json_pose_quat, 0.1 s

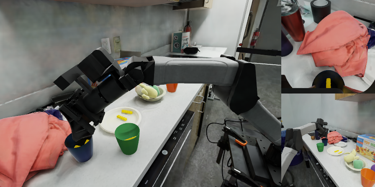R 583 260 102, 75 34 -56, 41 -91 -1, 57. Camera 288 473 374, 37 -81 -45, -92 -39 -5
{"arm": {"position": [0.583, 0.260, 0.102], "rotation": [0.100, -0.865, -0.184, -0.456], "gripper": 0.057}}

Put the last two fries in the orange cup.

{"arm": {"position": [0.578, 0.237, 0.149], "rotation": [0.095, -0.857, -0.161, -0.481], "gripper": 0.069}}
